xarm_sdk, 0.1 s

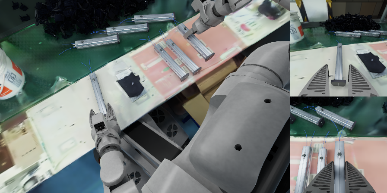R 156 -519 88, 37 -7 -93, -24 -97 -2, 33. L 213 47 93, 74 -38 -56, -46 -89 0, 63. Base. Camera -76 102 834, 23 -28 -93, -77 -64 0
right.set_servo_cartesian([156.3, -518.5, 88.2, -178.7, -21.9, -14.4])
right.set_gripper_position(234)
left.set_servo_cartesian([213.3, 47.0, 93.2, -179.8, -55.9, -27.7])
left.set_gripper_position(447)
base.move(0.0, 0.0, 0.0)

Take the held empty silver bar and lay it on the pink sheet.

right.set_servo_cartesian([153.4, -519.3, 82.0, -179.2, -21.8, -14.0])
right.set_gripper_position(0)
left.set_servo_cartesian([213.1, 46.8, 93.1, -179.8, -55.9, -27.7])
left.set_gripper_position(458)
